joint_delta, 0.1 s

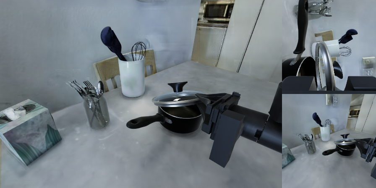R joints 27 121 61 54 26 -78, 527 144 158, 100 2 -9, 10 -15 98, 13. Camera 393 475 373, 64 -56 -52, -67 -75 -2

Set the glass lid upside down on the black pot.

R500492498524506496487
